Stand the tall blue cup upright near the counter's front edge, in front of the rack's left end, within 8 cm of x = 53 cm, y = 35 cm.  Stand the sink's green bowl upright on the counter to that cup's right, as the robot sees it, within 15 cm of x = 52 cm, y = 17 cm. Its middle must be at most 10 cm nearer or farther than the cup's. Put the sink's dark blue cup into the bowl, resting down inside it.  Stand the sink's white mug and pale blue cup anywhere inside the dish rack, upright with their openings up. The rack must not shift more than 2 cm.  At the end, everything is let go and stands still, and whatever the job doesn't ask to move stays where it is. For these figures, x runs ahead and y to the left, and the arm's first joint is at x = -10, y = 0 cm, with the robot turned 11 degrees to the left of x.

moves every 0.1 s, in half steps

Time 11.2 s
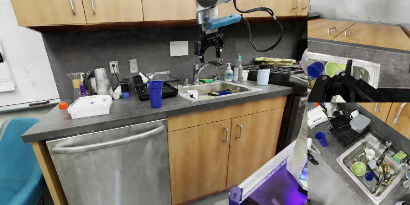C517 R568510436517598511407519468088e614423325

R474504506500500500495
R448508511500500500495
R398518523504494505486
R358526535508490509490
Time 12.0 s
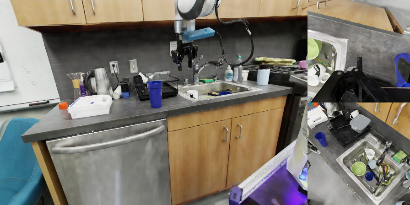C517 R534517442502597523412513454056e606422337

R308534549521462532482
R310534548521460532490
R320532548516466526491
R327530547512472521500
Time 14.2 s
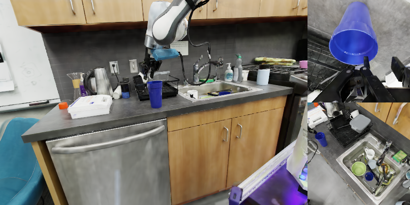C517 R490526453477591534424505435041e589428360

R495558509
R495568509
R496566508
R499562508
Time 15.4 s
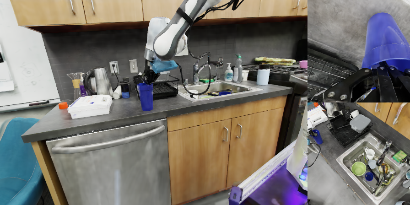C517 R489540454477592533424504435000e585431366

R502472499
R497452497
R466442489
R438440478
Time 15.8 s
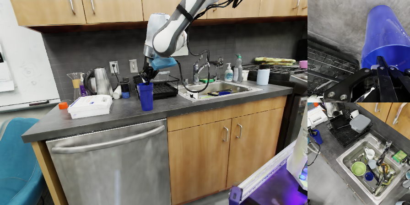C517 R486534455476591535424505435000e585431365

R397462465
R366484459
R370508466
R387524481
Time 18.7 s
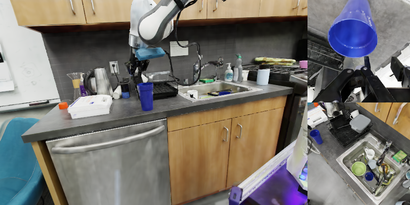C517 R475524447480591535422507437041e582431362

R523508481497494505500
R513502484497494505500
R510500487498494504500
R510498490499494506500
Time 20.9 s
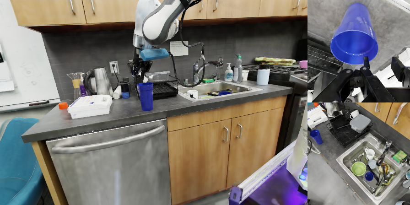C517 R478525444477592533424504435041e585429360

R497500503
R497498503
hold
hold
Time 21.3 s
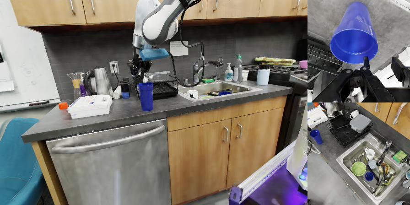C517 R477525445477591533424504435041e585429361

hold
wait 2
R498522504
R495544509
R495562509
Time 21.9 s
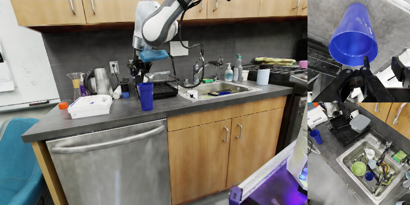C517 R477528445477592532424504435041e584430362

R493570511
R496568511
R500562510
R503540507
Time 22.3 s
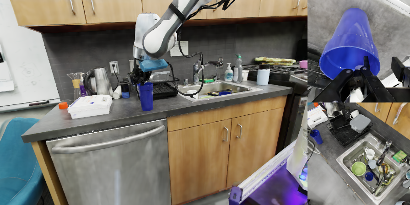C517 R476538446477592531424503435041e580433366

R504520505506500501500
R504500502506500501460
R506490501506502501460
R507490499506502501461
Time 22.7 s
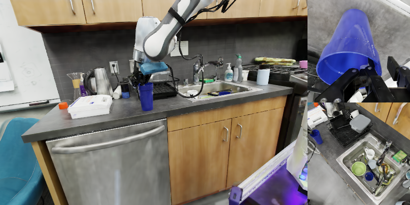C517 R476540446476592531424502435024e580434367

R507490499506502501471
R507490499507500499481
R507490499507500499491
R507474499506502498492
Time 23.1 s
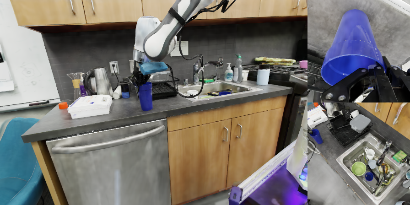C517 R475540446476592532424503435007e580433367

R509456498504502499493
R502444499503500500493
R498440501
R471460505
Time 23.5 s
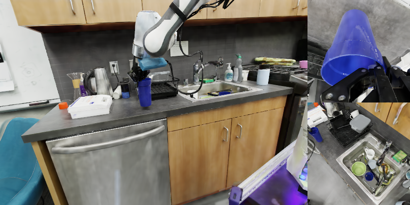C517 R474533447475590534424504435007e581432365

R444482507
R430498505
R423510506
R444514510
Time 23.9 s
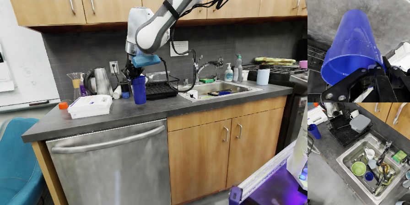C517 R466530447475591534425503434007e578434367

R465512510
R483508511
R493504508
R497502505
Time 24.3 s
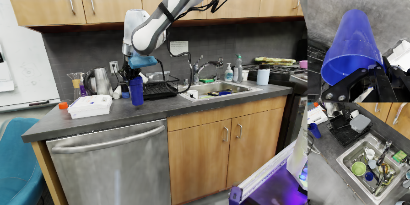C517 R463532448475591533424503435007e575437369

R497502503
R497502500
hold
hold
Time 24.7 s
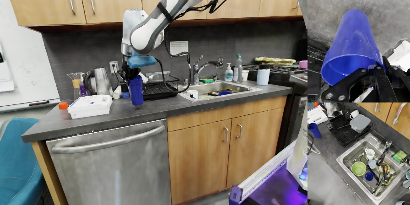C517 R463532449476591533424504435007e574437369

hold
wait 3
R503520500495500504493
R504540502491500508493
R504552502492500506493
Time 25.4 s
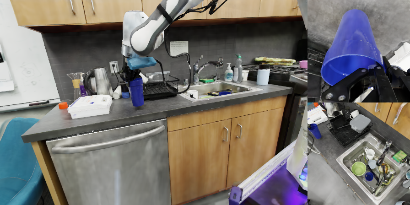C517 R463533449477592533424504435007e574437370

R501558502493500508493
R497542497495500509493
R496522495496498508493
R499504496498500507527
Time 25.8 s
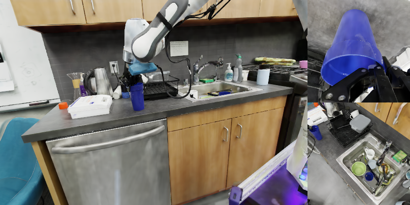C517 R463540449476592531424502435007e572440372

R502500496498500507527
R502500496498500507526
R502500496498500507516
R507472492498500507507
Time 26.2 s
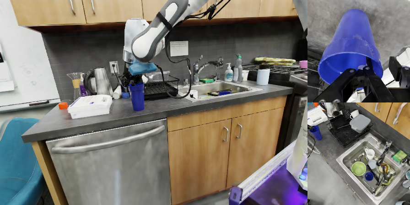C517 R463540449476592531424502435034e573439372

R511442491498500507500
R545414482
R578396473
R635418476496500498500
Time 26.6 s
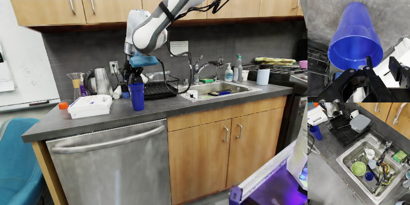C517 R466529450473591531423499437034e577435369

R679444479494504492500
R701486504493508488505
R706518526492512486505
R697542549492514486505
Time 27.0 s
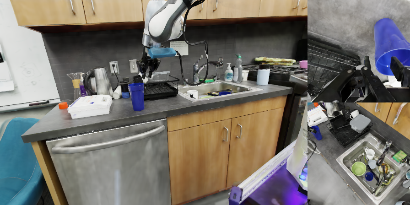C517 R492526455479593531419501442039e588428361

R685556567490518488500
R672562577489518486500
R663562581487520487500
R658562584487520487500
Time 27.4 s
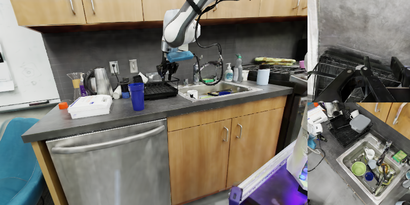C517 R519534468490595529412505452039e592428364

R654562586487522487500
R653564585487520487500
R654564586487520487500
R652570586490518488500
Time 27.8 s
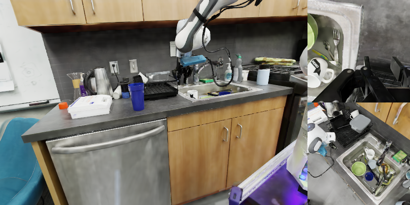C517 R543544481499597524407508464039e594431371

R650578587490516488500
R644592586490514488500
R640602587491512489500
R624610587494506489500
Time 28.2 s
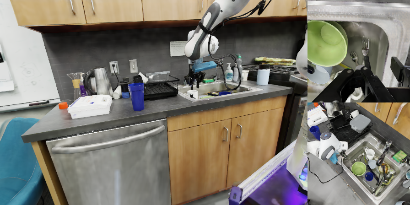C517 R566556492507598519404512474039e595436381

R612612587498502494500
R583598577
R563582565
R534550545503494500500
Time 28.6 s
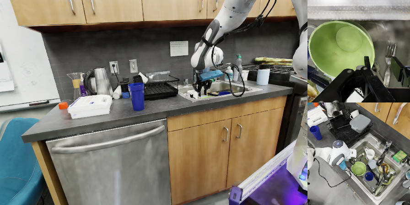C517 R579570500510598517404514476039e596444392

R512524531503494500500
R501504520503494500500
R497496515503494500500
R498496510503494500500
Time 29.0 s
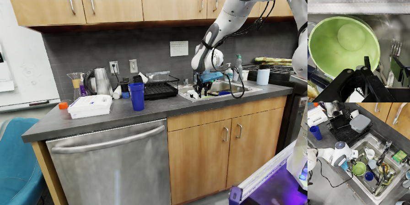C517 R581573503510598518404514476039e597446395

R498498507501494502500
R499500506
R500502503
hold
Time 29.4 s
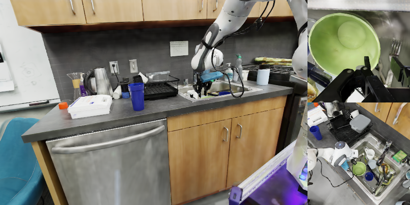C517 R581572504509598518405514473039e597446395

hold
hold
hold
hold
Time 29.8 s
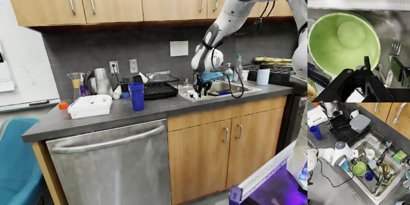C517 R581573504509598519405514473039e597447395

hold
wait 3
R498522504
R499542508
R499560508
